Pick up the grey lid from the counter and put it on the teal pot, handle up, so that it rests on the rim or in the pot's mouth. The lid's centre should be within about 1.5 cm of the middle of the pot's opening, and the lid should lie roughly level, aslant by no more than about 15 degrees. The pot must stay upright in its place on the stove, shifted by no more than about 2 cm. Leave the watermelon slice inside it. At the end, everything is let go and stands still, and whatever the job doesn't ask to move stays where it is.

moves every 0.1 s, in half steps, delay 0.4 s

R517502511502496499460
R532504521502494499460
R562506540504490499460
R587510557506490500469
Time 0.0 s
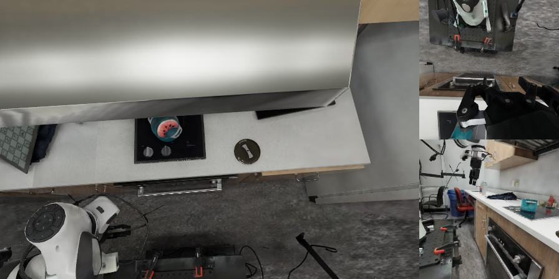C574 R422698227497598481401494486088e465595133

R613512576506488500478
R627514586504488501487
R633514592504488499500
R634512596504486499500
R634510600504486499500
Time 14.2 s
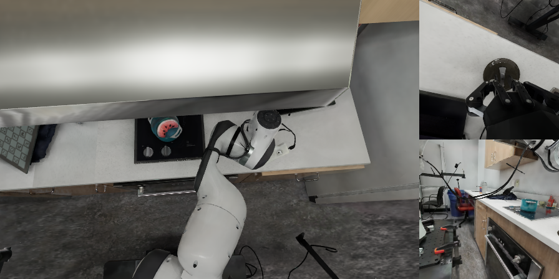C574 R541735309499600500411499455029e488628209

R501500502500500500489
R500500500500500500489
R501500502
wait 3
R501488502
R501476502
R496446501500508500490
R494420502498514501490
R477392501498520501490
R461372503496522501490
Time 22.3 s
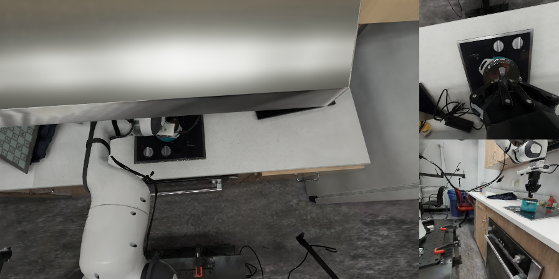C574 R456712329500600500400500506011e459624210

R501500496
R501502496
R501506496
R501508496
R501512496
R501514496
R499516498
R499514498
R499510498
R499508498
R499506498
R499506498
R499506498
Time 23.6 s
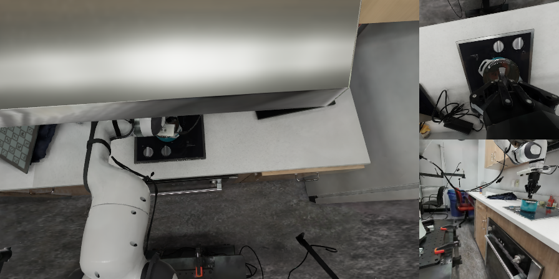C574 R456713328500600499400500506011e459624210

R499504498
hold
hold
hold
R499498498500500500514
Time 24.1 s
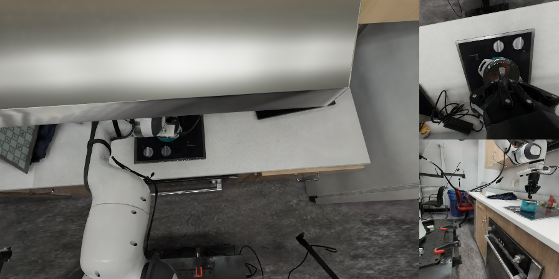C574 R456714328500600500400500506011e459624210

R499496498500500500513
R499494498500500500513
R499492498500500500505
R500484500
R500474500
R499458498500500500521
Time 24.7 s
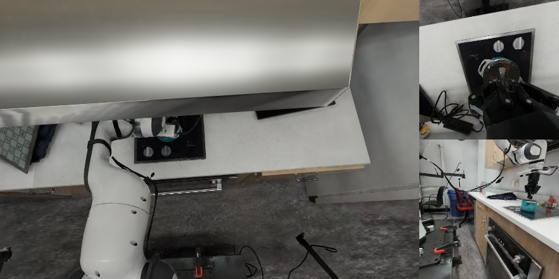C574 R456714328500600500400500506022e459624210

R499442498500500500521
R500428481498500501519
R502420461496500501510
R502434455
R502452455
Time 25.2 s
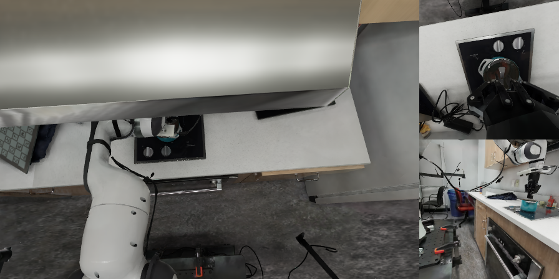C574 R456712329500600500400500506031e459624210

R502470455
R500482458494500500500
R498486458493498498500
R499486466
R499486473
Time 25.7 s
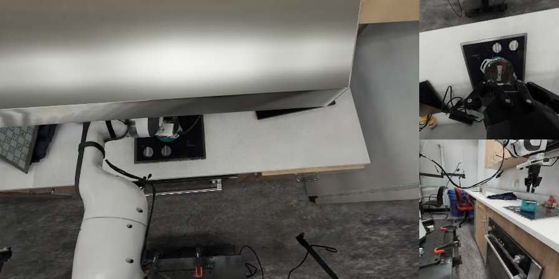C574 R456702326499600502400499506045e459619206

R499486477
R500488481
R500488481
R499488484
R499488484
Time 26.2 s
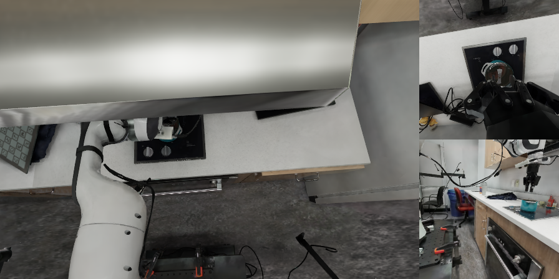C574 R456701323500600501400500506045e459617203

R500492487
R500496494
hold
hold
hold
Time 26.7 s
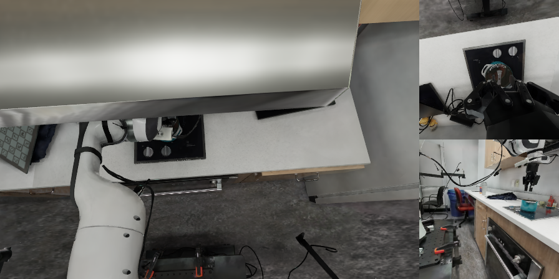C574 R456700321500600500400500506045e459616203

hold
hold
hold
hold
hold
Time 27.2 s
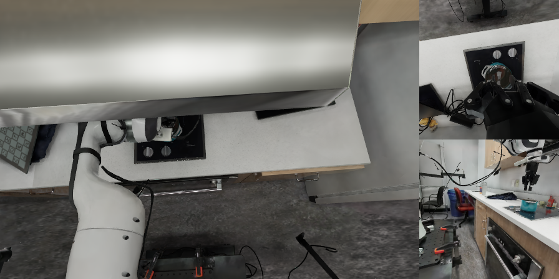C574 R456700320500600499400500506045e460616202

hold
hold
hold
hold
hold
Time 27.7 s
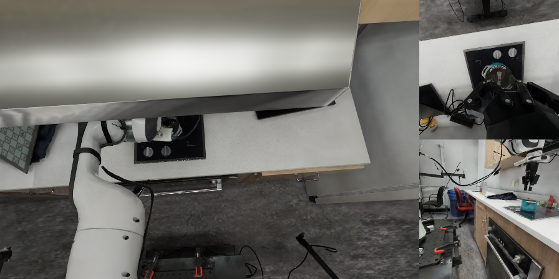C574 R456700320500600499400500506045e459616202

hold
hold
hold
hold
hold
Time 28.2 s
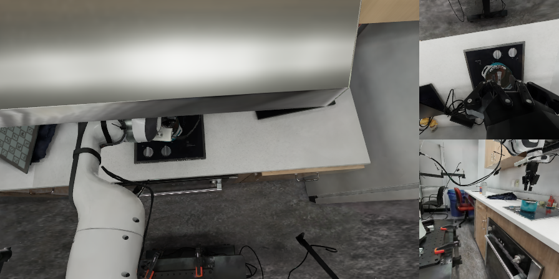C574 R456700320500600499400500506045e459616202

done
